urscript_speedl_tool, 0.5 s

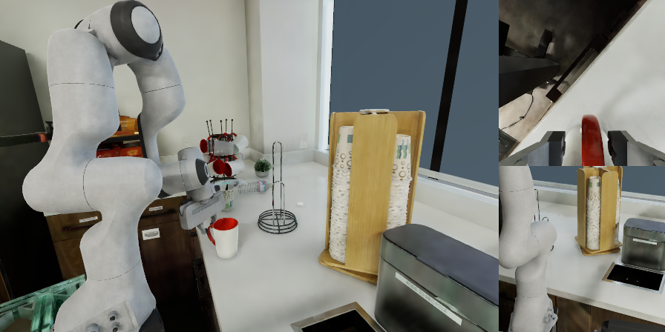R -162 427 778, 19 97 -14, 50 2 86, 36. Camera 506, -1 26 97, 100 4 0

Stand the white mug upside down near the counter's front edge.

speedl(in_tool([0.006, 0.001, 0.010, 0.00, -0.71, 0.00]), a=5)
rq_move(141)
